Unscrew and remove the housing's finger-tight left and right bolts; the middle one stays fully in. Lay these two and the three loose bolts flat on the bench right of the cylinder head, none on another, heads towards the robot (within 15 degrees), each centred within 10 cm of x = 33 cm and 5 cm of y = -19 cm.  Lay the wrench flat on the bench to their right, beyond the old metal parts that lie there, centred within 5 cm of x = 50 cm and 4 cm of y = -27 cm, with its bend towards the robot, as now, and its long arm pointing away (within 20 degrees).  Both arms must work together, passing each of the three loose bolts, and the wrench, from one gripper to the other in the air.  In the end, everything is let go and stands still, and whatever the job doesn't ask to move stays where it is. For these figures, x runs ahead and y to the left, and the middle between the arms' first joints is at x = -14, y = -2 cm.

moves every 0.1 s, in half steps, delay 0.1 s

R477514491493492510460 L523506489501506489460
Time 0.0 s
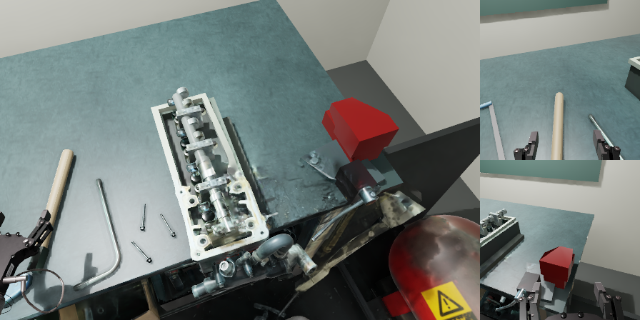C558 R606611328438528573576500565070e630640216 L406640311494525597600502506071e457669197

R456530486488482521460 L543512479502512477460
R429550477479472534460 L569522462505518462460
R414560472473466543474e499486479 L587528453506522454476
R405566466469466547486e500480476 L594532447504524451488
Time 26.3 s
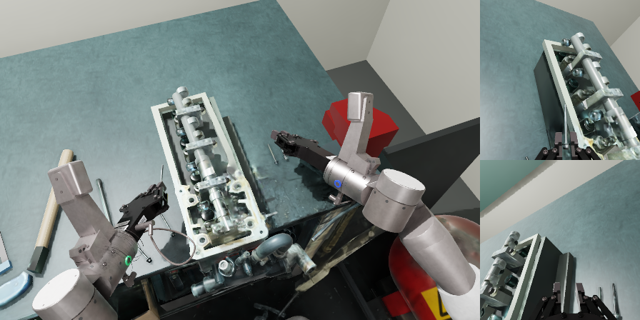C558 R519643357434527570568562541019e612661258 L465641327522542588585448503010e432661208

R493432463493488565500e468522427 L569414531521504452492
R489430466491488565500e454524443 L580426527521506455492
R489426472490488562500 L585432525522506458492
R484420477491488560500 L589446522523508462492
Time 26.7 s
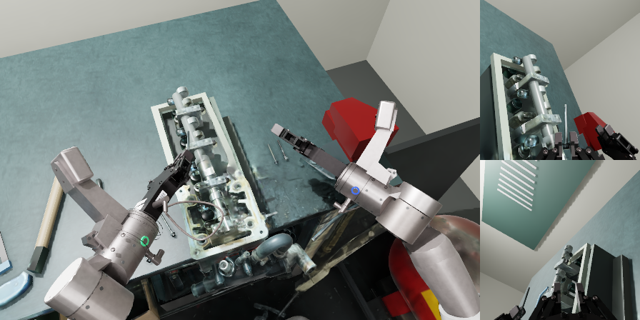C558 R517627349421494562527586542019e607665246 L480625334535518592564423491010e444666215

R480414482491488560500 L592452521523510465492
R481424484493488552500 L594458521521510466492
R484436488495490542500 L595458519521510466492
R491466496496496522500 L579464515518510471492
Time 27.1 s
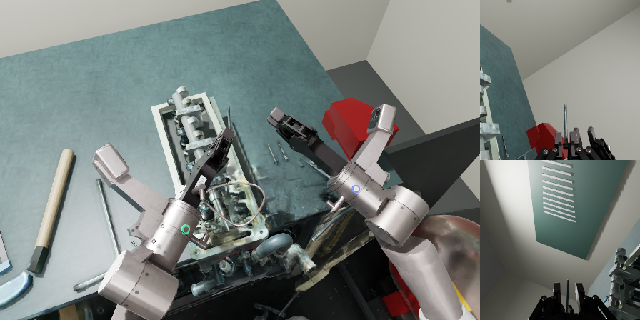C558 R514611344424467556488592538019e598668243 L498614338543493590542413473010e456669218

R494490499498498508500 L563474512513508477492
L531486508508502488492e498498510
L510494502e484498506
L497496501
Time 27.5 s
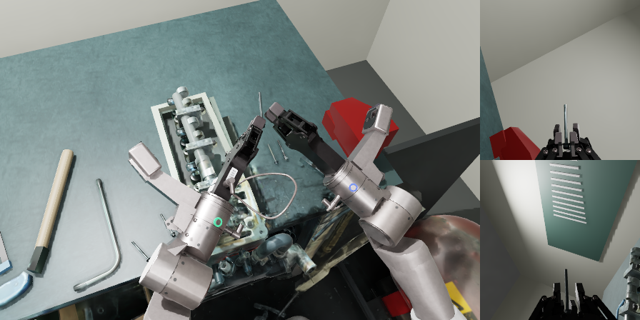C558 R513609344425462555482591537019e595669243 L509610340545480587529411465010e461670219

L498494499
L497494501
L497494501
L497496501
L497496501
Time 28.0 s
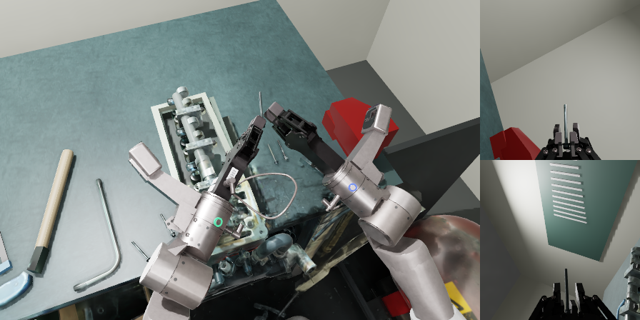C558 R513609344425462555481591537019e595669243 L509610340545480587529411465010e460670219

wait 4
R488492507501504498500
R473486514503506499500
R470482517
R474486518
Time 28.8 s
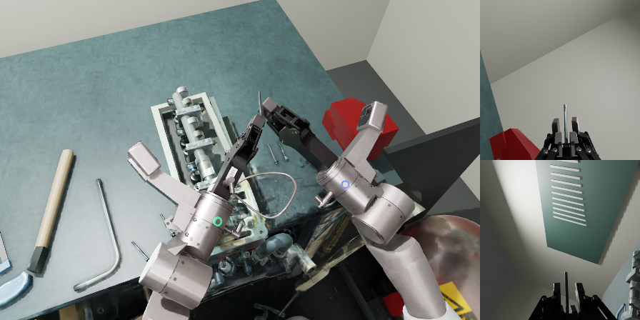C558 R509607346427462556483591538019e592669245 L509610340544480587529411465010e460669219

R486490511500500500480
R496494505500500500480
R502498501500500500489
hold
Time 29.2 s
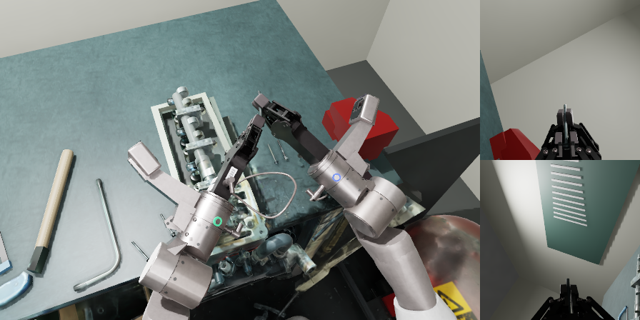C558 R507606348426462556483591538004e590670249 L509610340544480587529411465010e460669219

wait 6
L500500500500500500516
L500500500500500500516
L500500500500500500513
hold
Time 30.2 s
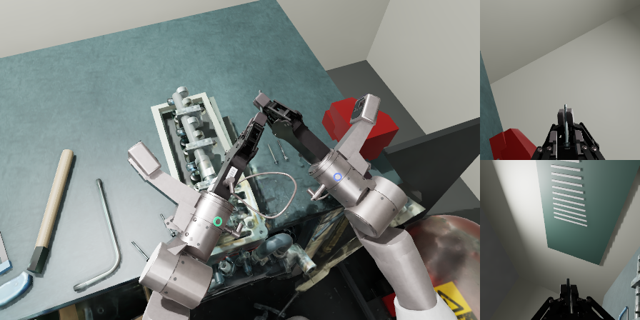C558 R507605348427462556483591539004e590670249 L509610340544480587529411465023e460669219

hold
hold
hold
L489506481499500502540
L478510463500502504540
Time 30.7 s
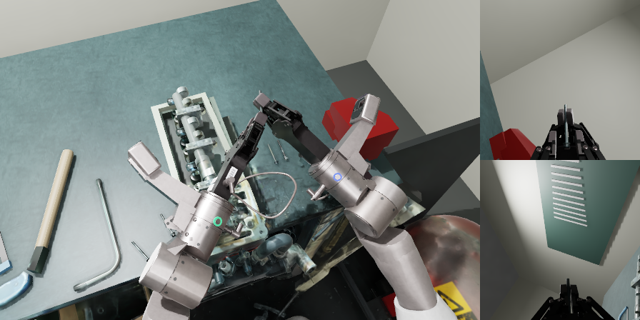C558 R507605348427462556483591539004e590670249 L509610340544480587529411464030e458669218

R500526509503504479497 L454528458504508524534
R503550517505506461497 L432538461507514541515
R509570527510508443497 L404548465508518557505
R512580530515510432497 L396548464511520565500
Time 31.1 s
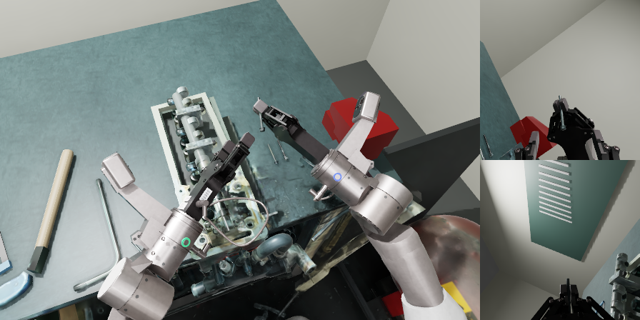C558 R507614350422476558501591540004e595668252 L499615331555487582543420458070e444666210

R513584533515510427497 L391554468513520566500
R511586532513510426497 L396562466511520565500
R509584533515508427497 L404570470508520562500
R509584533515508427497 L415572473507520554500
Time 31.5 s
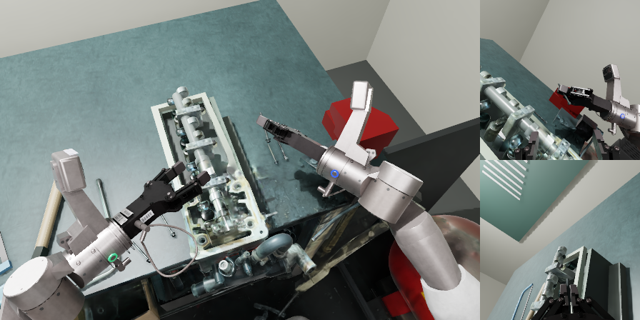C558 R510632356423512563550574546004e605664261 L480626323570508571565450442070e420651202

R508584535513510426497 L427578476505520549500
R504582533511508430497 L437584479505522545500
R498576532511508434497 L448590480503522539500e476462495
R497574534511510434497e451496552 L453594482503520537500e486476502
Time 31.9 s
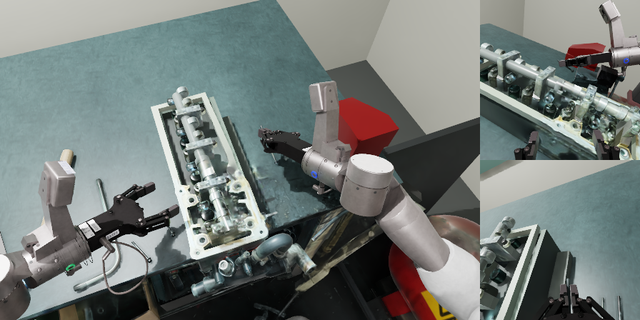C558 R512651363443543570582534545004e606660274 L466642318574529561567478429070e409637197

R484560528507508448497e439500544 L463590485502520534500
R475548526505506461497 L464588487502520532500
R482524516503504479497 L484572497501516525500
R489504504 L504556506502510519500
